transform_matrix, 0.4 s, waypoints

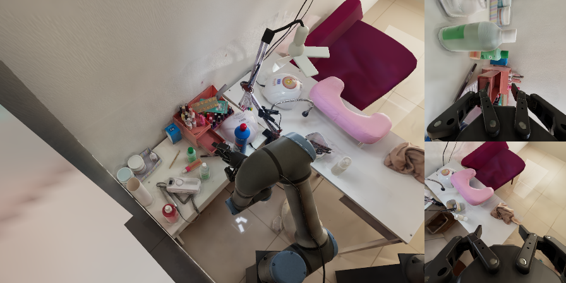R 379 -365 417, 46 0 -89, -1 -100 0, 87. L 516 563 117, 59 75 -29, 18 23 96, 55. Camera -54 558 1281, 46 2 -89, 2 -100 -1
right matrix: 0.885 -0.010 0.465 0.379 -0.009 -1.000 -0.005 -0.365 0.465 0.000 -0.885 0.417; gripper: 0.087
left matrix: -0.786 0.176 0.593 0.516 0.619 0.229 0.752 0.563 -0.004 0.957 -0.289 0.117; gripper: 0.055

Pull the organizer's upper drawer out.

left matrix: -0.786 0.179 0.592 0.515 0.618 0.232 0.751 0.562 -0.003 0.956 -0.293 0.110
